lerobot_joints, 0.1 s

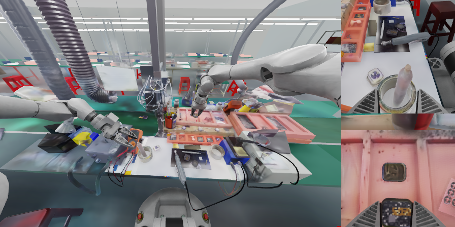R joints 55 -24 -130 -60 160 -40 -39, 701 -196 154, 34 -4 -94, -11 -99 0, 43. L joints -62 68 154 -78 -58 -32 -67, 416 253 156, -12 -72 -68, -99 13 3, 54. Base. Camera 51 25 654, 80 -1 -61, 0 -100 1
{"right_j1.pos": 54.7, "right_j2.pos": -24.1, "right_j3.pos": -129.8, "right_j4.pos": -59.5, "right_j5.pos": 159.6, "right_j6.pos": -39.6, "right_j7.pos": -39.2, "right_grip.pos": 36, "left_j1.pos": -62.3, "left_j2.pos": 67.6, "left_j3.pos": 154.5, "left_j4.pos": -78.1, "left_j5.pos": -58.5, "left_j6.pos": -32.4, "left_j7.pos": -67.5, "left_grip.pos": 45, "forward.pos": 0.0, "left.pos": 0.0, "turn_left.pos": 0.0}

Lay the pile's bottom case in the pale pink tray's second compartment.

{"right_j1.pos": 53.1, "right_j2.pos": -21.4, "right_j3.pos": -129.3, "right_j4.pos": -54.7, "right_j5.pos": 159.5, "right_j6.pos": -41.0, "right_j7.pos": -38.5, "right_grip.pos": 27, "left_j1.pos": -62.3, "left_j2.pos": 67.6, "left_j3.pos": 154.5, "left_j4.pos": -78.1, "left_j5.pos": -58.5, "left_j6.pos": -32.4, "left_j7.pos": -67.5, "left_grip.pos": 46, "forward.pos": 0.0, "left.pos": 0.0, "turn_left.pos": 0.0}
